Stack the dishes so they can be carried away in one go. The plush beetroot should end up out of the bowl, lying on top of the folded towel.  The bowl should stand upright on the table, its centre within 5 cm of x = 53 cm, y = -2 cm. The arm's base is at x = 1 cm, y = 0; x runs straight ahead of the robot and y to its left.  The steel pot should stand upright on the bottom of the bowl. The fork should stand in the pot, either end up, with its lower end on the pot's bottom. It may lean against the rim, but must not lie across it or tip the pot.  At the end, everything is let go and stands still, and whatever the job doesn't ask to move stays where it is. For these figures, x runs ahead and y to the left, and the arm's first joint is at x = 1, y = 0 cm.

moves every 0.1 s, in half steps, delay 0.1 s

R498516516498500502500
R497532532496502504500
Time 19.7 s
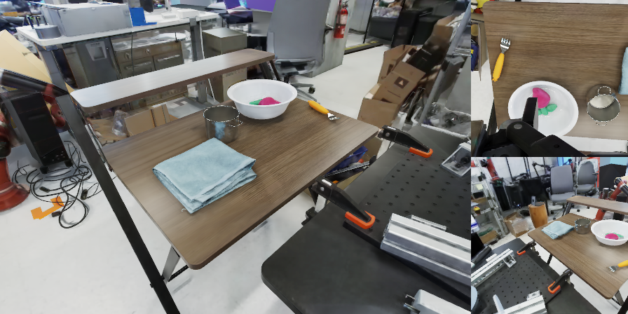C536 R553476365496599515427508432087e638409269

R495552552491504507495
R493566566489504509495
R493574574487502511500
R491576575487502511500
R491574575487502513500
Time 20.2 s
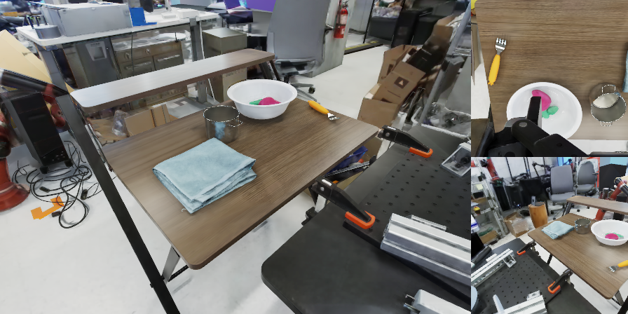C536 R553487375492599510424501435082e634407276

R491572575487502513500
R490550557491500509500
R490546561491500509492
R488546565491500509492
R487552575491500511495
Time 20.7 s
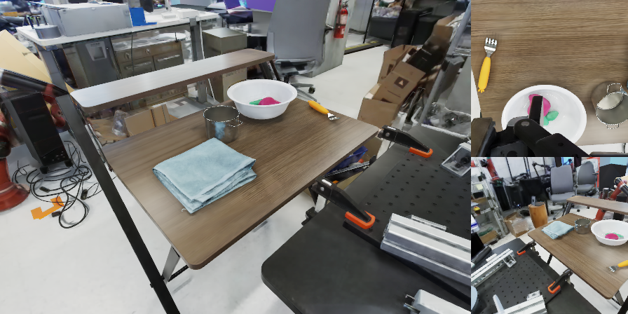C536 R552499385487599504423492437074e627404287

R490542563493500509500
R489548569491500509500
R487550571491502509500
R486556579491502511500
R487544567493500507500
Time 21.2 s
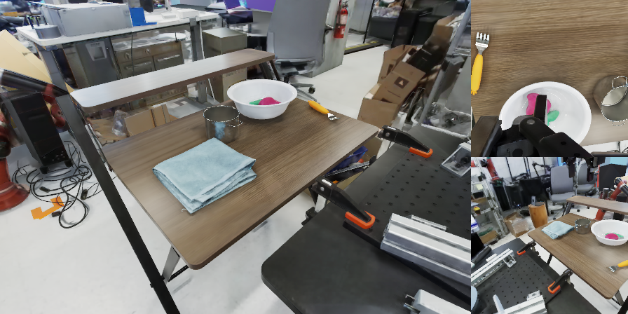C536 R551509394481598498422484439074e620404297

R489550571493500507493
R487552575491500509493
R486558581491502511493
R489546569493500509500
R491550573493500507500
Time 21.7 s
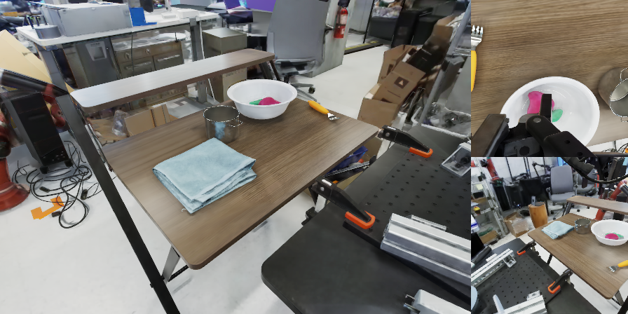C536 R550520404476597493422476442067e611407309

R488554577493500509500
R486560583491502511500
R489548569493500509500
R491552571493500507492
R489554573491500509492
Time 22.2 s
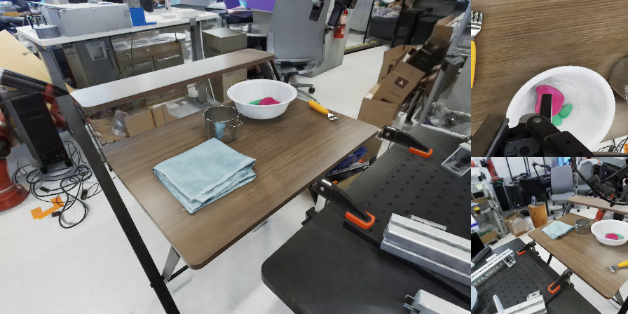C536 R550530414472595489422471445064e603412322

R486556579489500511495
R488544565491500509500
R487550567491500509500
R485552569489500511500
R483558575487500513500
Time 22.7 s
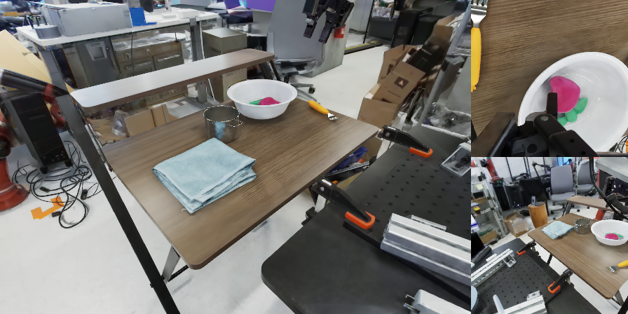C536 R549540424468593485422465448059e598420333

R486546565491498511500
R485550569491498511493
R481554570489500513493
R478558576488500515493
R482546564491500513500
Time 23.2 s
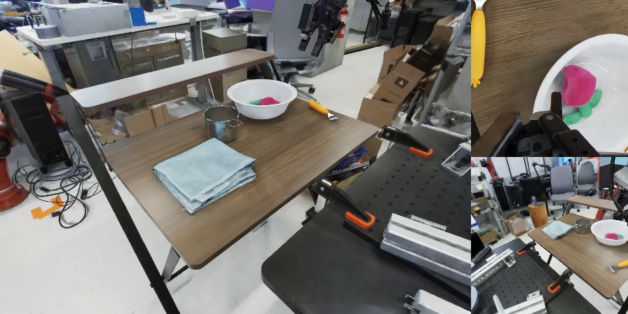C536 R548550434463591480423458452051e595431345

R486548565491500513500
R484542561493500511500
R482536561493500511500
R483532555493498511500
R483526549493498511500
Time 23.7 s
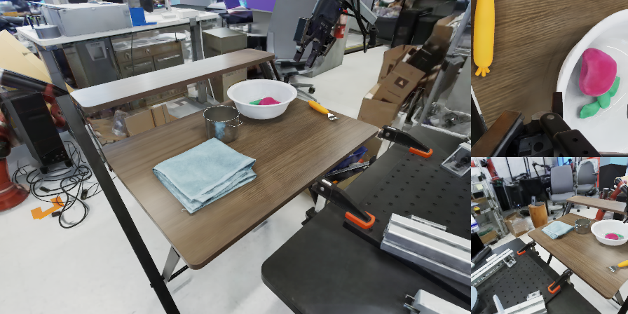C536 R548559443459588477424453456051e594442354

R486518539495498510500
R487512535497500508495
R487508529497500508495
R487506527497500508500
R487506525495500508500
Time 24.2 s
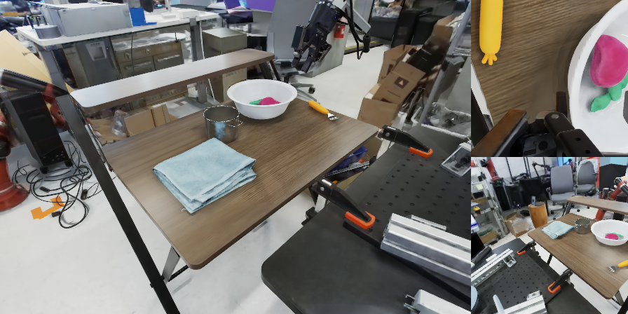C536 R547564447457587475425451456046e595450359

R489506525495500508500
R489508527495500508500
R490504523495502508500
R490500519497502506500
R491496513497502506500
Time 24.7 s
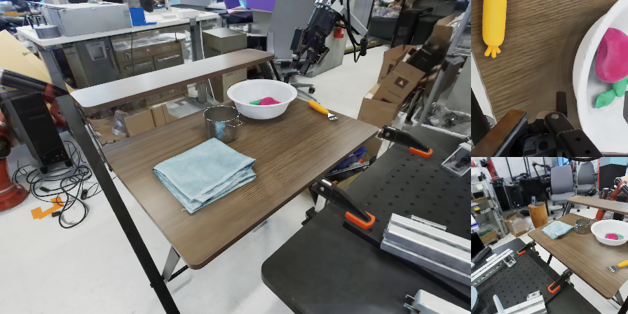C536 R547566450456586474426449457046e595454361

R491492511
R489490509
R491490509
R493492507
R497496506
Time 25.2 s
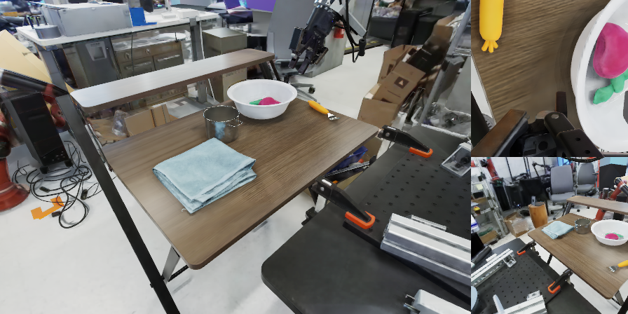C536 R546565451455585474427447457046e596455362

hold
hold
hold
hold
hold
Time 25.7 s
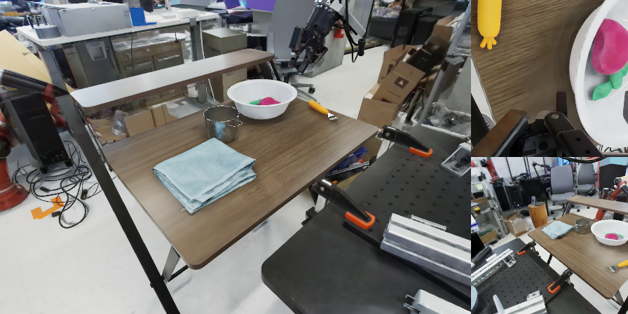C536 R546565451454585473427447458046e596456363

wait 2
R492516495
R483534492
R473558489
R463578488
R463580490
R465574492
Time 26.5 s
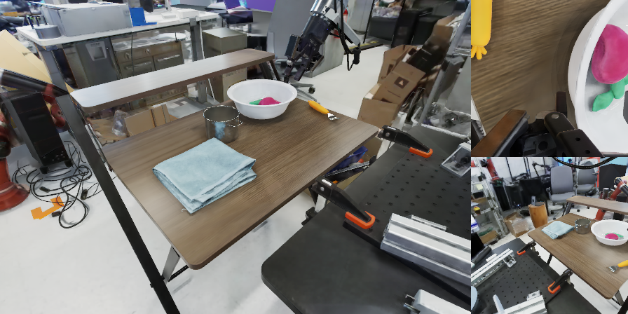C536 R541573448453584471427445459046e595460363

R470562497
R474552499
R476544500
R478542500
R484530502
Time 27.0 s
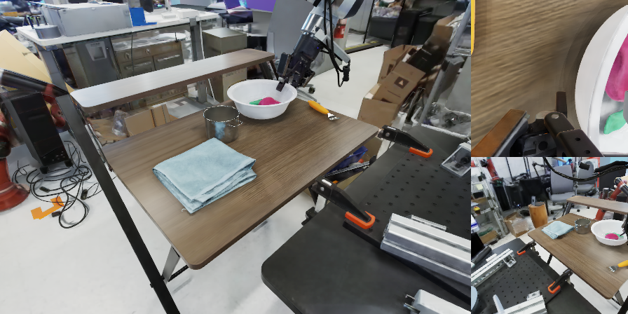C536 R537583445454584471427445459046e592465364

R489520507
R495512510
R497506510
R499506510506500499460
R499506508504500498460
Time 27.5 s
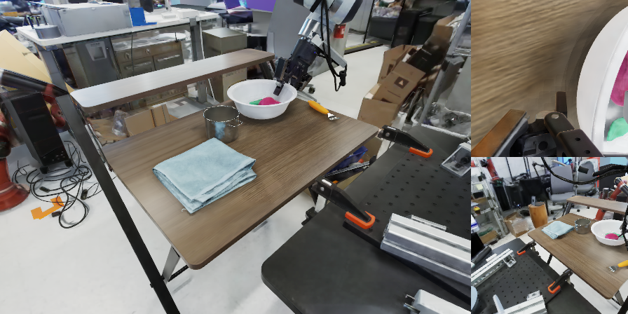C536 R535585445454584472427446459043e591466364

R499506506504500498460
R498506502502500498468
R500506502502500498477
R500504500502498500487
R502484500500498500491
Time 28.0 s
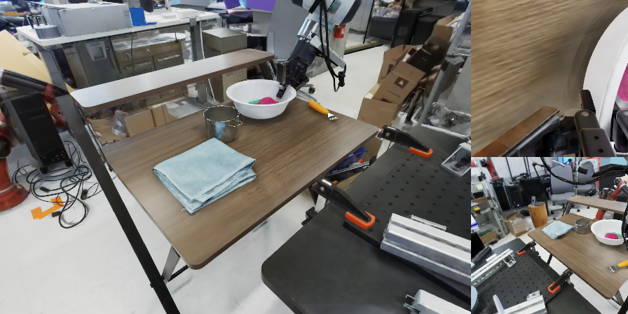C536 R535585446454585473426447458010e591467364

R504466500500498500491
R504452500500498500491
R504436500
R504438498
R505444494
R507456489
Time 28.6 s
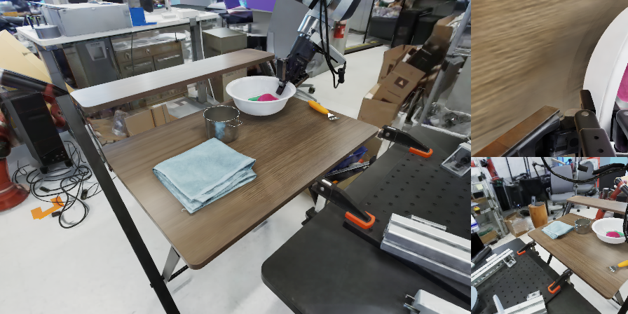C536 R535582448454585475427447457010e591465364

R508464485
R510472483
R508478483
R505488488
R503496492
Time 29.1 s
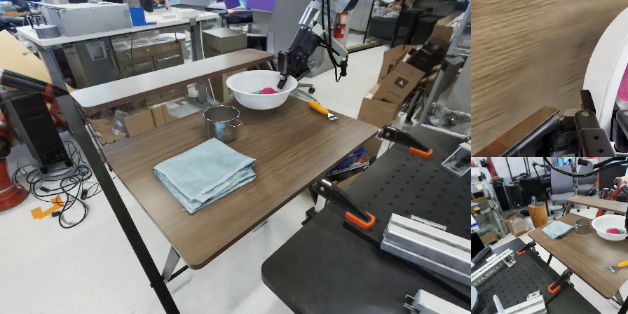C536 R535577446454585473427447457010e591462363

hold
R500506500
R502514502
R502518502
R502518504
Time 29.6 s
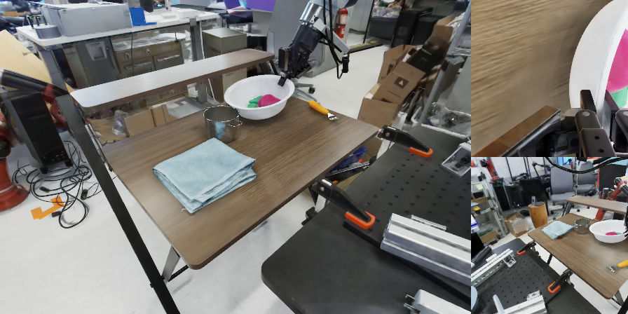C536 R536575445454584472427446458009e592460363

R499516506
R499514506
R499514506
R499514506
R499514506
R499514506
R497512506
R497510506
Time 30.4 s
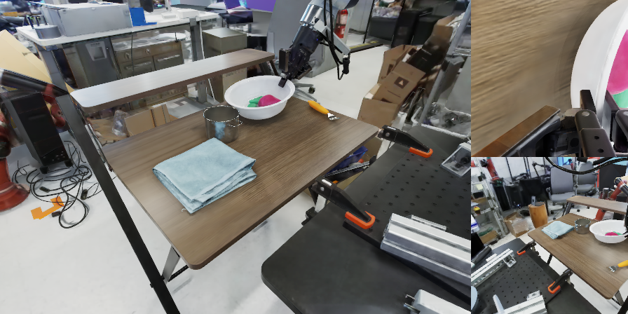C536 R536576446454584472427446458009e592460363

R497510506
R497510506
R502514504
R506518505
R508520503
R512522503
R514522501
R514518499
R510514499502498500536
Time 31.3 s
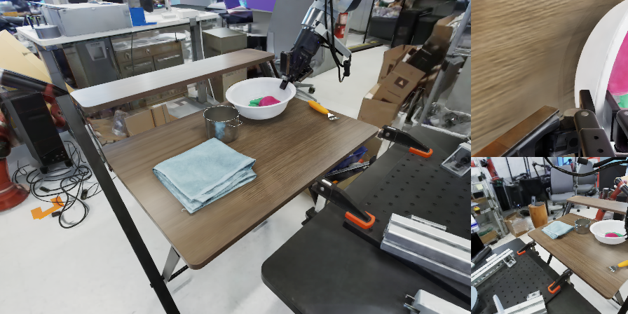C536 R537579446454585473426447459011e592461363

R508510501502498500536
R506506501502498502535
R500496502502496502525
R498490504504496504516
R498486504504496504507
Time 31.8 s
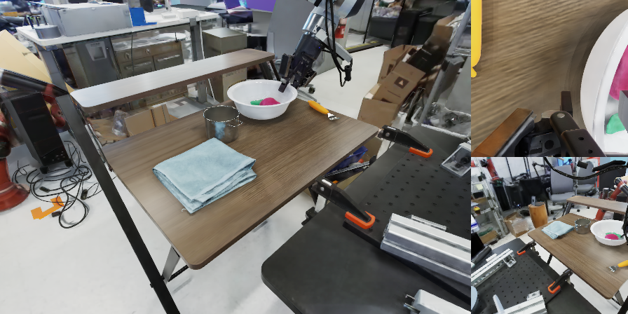C536 R539582445455585473426448459047e592462363

R498486504
R498486502
R498488502
R498492500
R498496496
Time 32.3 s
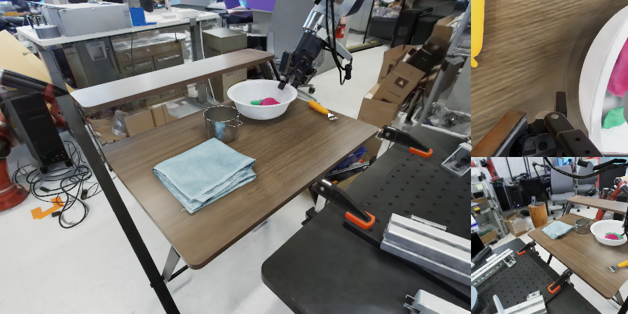C536 R539580446454585474427447457047e592462363

R499500494
R499502494
R499502494
R500502496
hold
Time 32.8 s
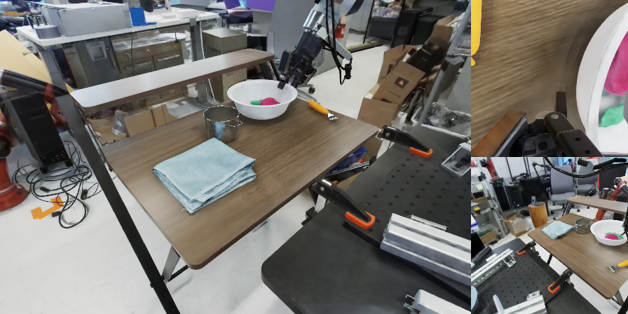C536 R538580446454585474427447457047e593462363

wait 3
R494510499
R486522499
R480532498
R476542500
R481538504
R485530511
R488522517
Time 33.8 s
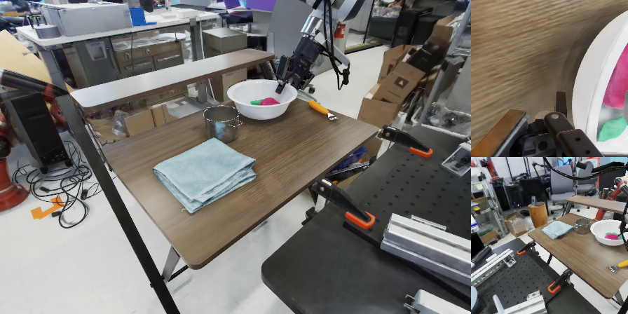C536 R536583443453584471428445458047e592463364

R490516521
R490514519504502498460
R493512513502502498460
R497510508500502498460
R500506504498502498468
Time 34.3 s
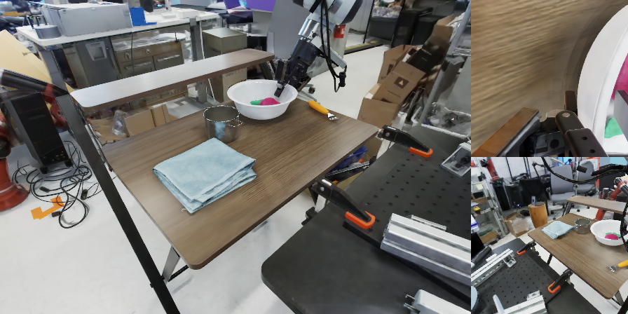C536 R535585445453584473428446457023e591466364

R502500502498502498477
R502498500498502498487
R504478498498502498491
R504460498498500498491
R504444498498500498491
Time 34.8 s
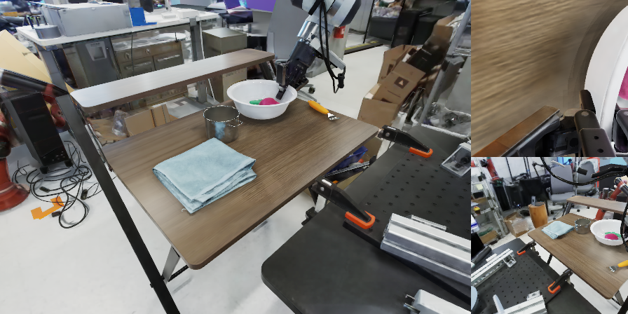C536 R535586446454585474427447458010e591467364

R504430496
R505434492
R505444486
R508458481
R510468477
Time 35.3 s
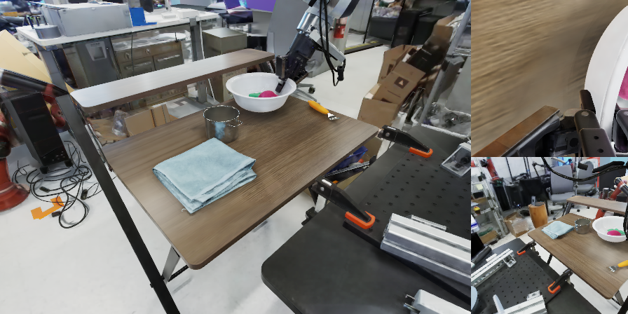C536 R534581448454585475426448458010e591464364

R510474479
R508480483
R505486488
R503494494
hold
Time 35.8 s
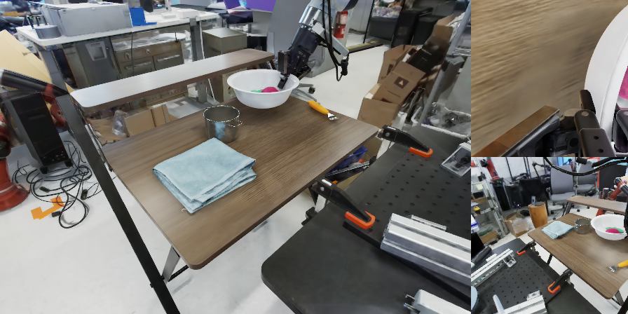C536 R536577445455585473426447458010e592461363

R500504502
R498504504
R497504506
R497502506
R497502506
R497502506
R497502506
R497502506
R497502506
R497502506
R495502506
R495502506
R497504506
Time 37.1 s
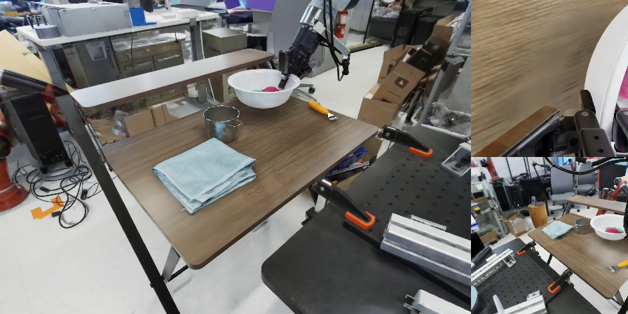C536 R536577445454585473426447458010e592460363

R498504504
R500506504
R500506502
R500504502
hold
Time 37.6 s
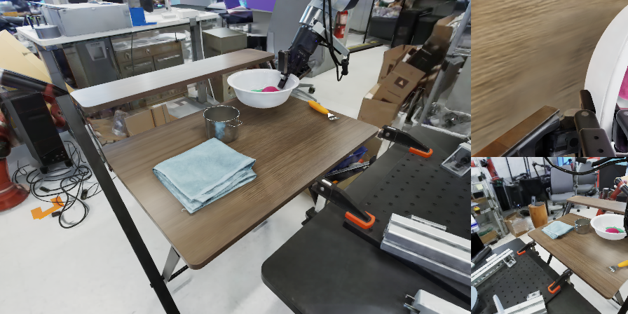C536 R535577445454585473426447458010e592460363

R508500483
R517500466
R530498437
R541494412
R539484409
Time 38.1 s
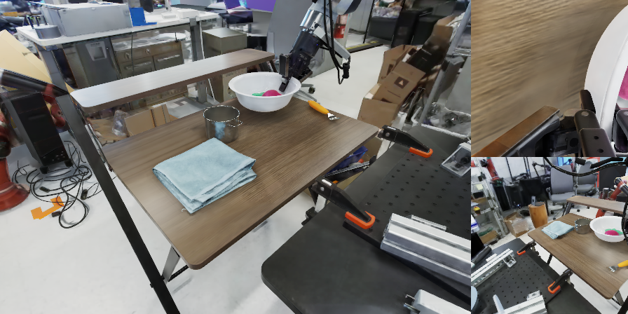C536 R538580443455585473426448457010e592458362

R542474398
R545470392
R540470399
R545472394
R547472388
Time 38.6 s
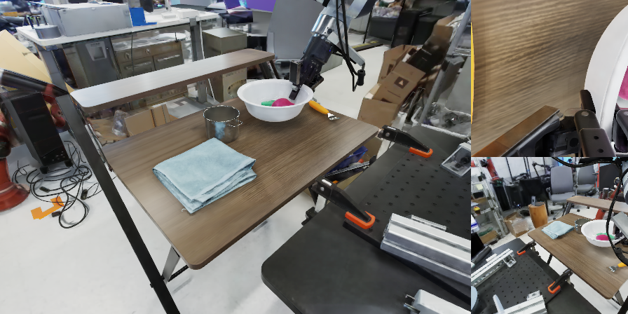C536 R544581430456585473426448457010e594448358

R544474400
R547474394
R549472390
R544474402
R546476396
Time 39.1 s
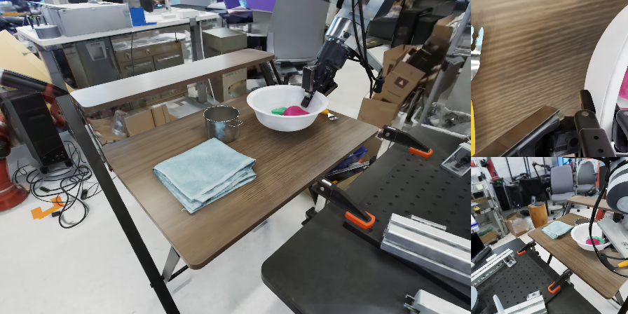C536 R550581416456585472426448457010e596440353

R549478394
R543496410
R536512425
R525522448
R517526466
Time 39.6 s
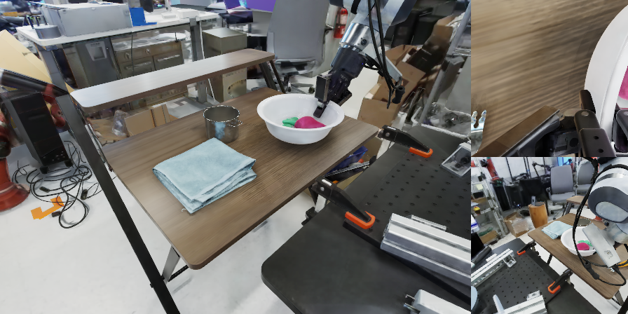C536 R555583405456585472427448457010e598435350

R513518475
R510510481
R510502485
R509496487
R509496487502504502535
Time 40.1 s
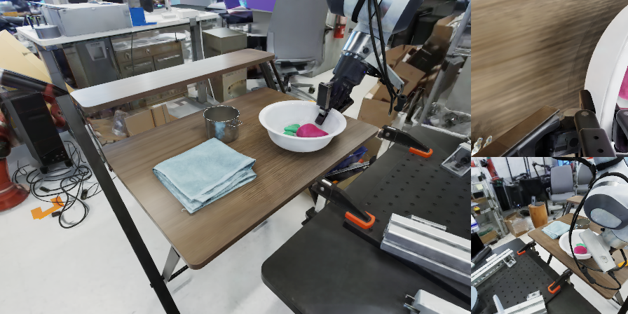C536 R556586404455585472427447457010e598436351

R510496485500502502535
R510496485500502500532
R509496487500500500523
R515478495500500498515
R521462506500500498506
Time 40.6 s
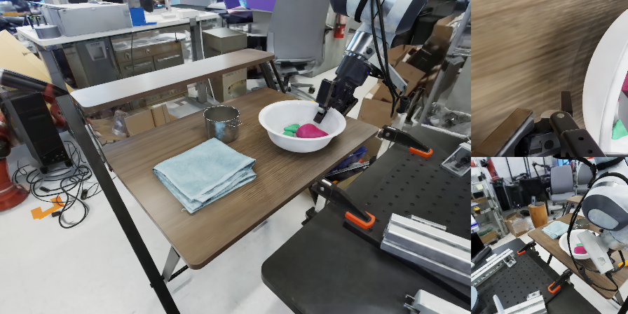C536 R557585402454584473427446458045e599434350

R534434517
R548412523
R543404514503494492508
R534404503505488486508
R504428480512482477511
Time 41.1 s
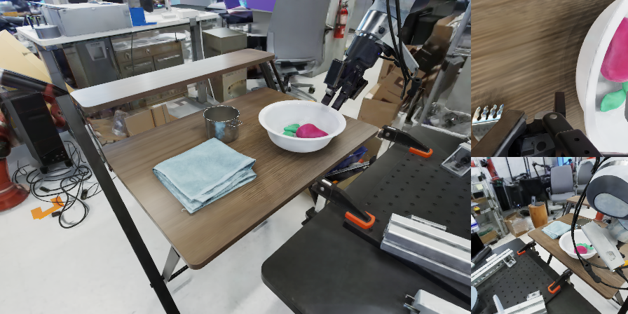C536 R562572407454586476427449454054e601427344

R477450464515476471506
R458474454519472466510
R453490451524472462506
R452496455528472463510
R458496460528474465506
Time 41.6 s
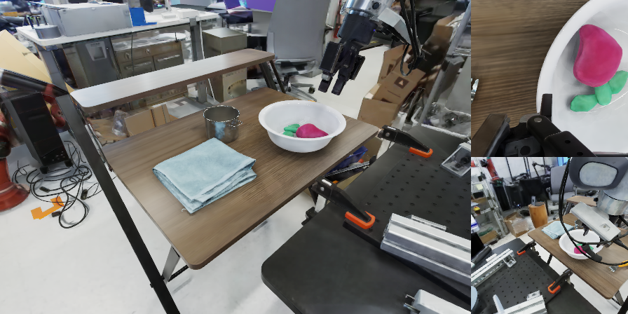C536 R555565400473595482431468436067e599420333

R476496476521482474500
R482494482518484476506
R489494491516486477506
R489496493516488479500
R486496495514490483500
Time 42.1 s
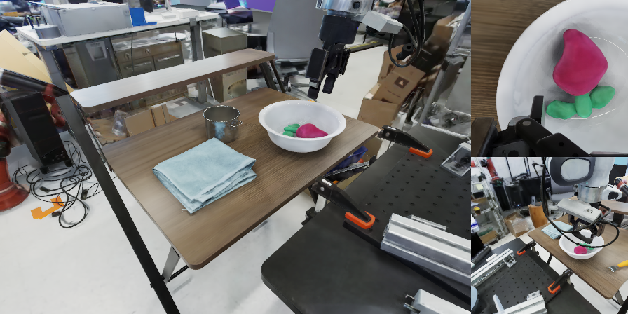C536 R549564394488599490437485424078e594417327

R486496495514492485500
R488496497512492485500
R490496499512494485500
R488496499511494487500
R488498501511494487500
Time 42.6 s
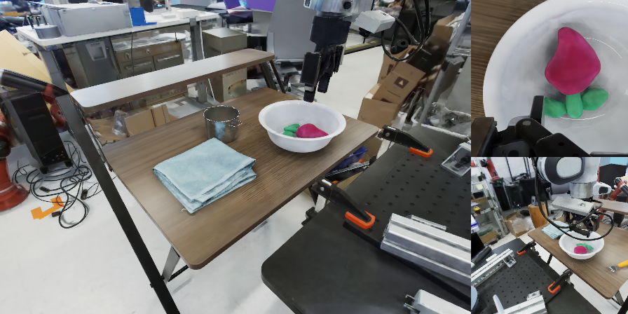C536 R546563392495600495441494419078e592416324

R492498501511496489500
R495498506509498491500
R499498508507500495500
R503498510505502494500
R503498512504502496500
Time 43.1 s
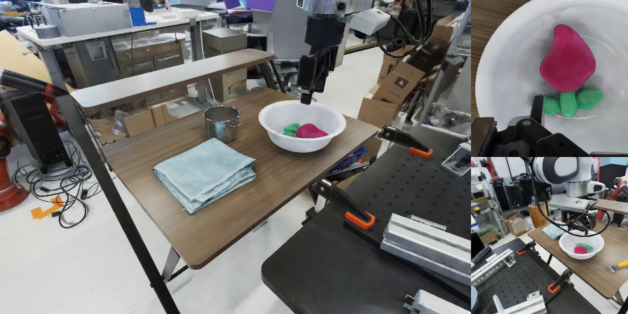C536 R544563390498600498443497418078e591416322

R503498512504502496500
R499500510
R497500506
R498500504
R498502504
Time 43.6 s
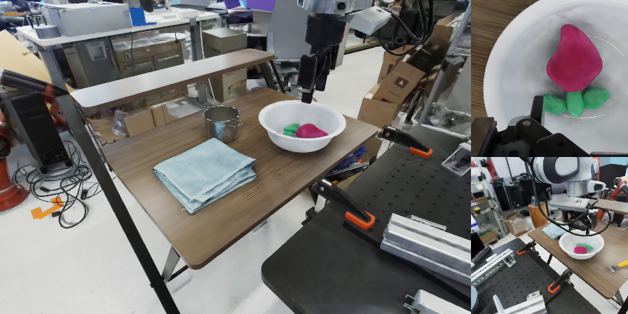C536 R545563391500600500443500418078e591416322

R498502504
R500502504
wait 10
R500524502498494498500
R500544502498486500500
R502572502500478500500
R500592502500472500500
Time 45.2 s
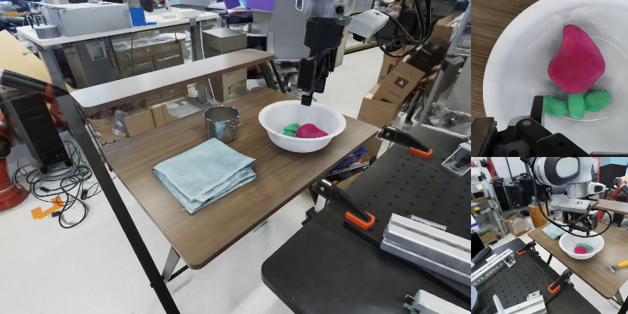C536 R545567392501600500446501416078e589418324

R498580502500476502500
R496578502498480502504
R494572503498484504500
R491566505498490504500
R492562503500494504500
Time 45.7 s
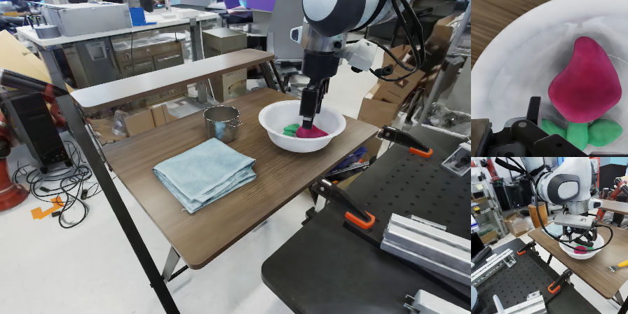C536 R546581392502600500457501410082e583426332

R490556503
R490552501
R490536501
R490520501
R492508501498498504460
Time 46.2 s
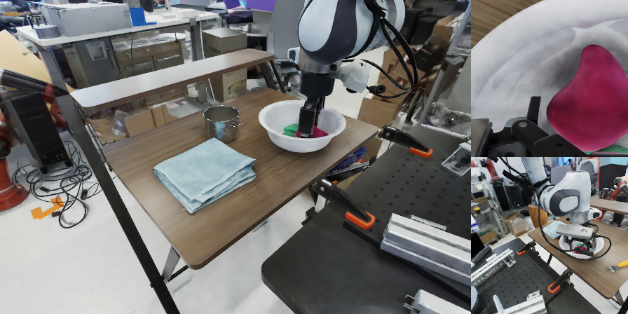C536 R546590392502600500457501410082e580431336

R492500501500498504460
R492496499500500504460
R494496497498500504460
R496498498498500504460
R498498498500498502460
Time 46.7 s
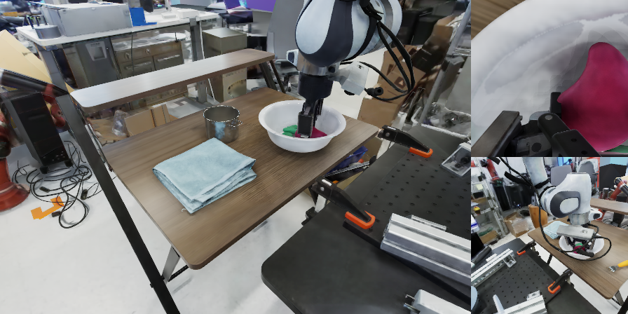C536 R545591392501600500457500409054e579432337

R500480498500500502460
R500462498500500500460
R500430498
R502400496
R507380491
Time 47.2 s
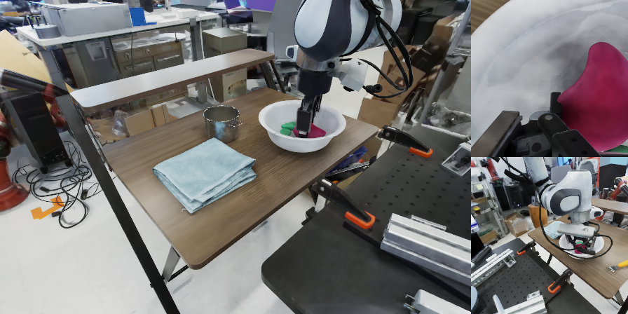C536 R543586394499600501458500409054e582429335

R514370485
R520388480
R522408476
R523442474
R523468474499502494490
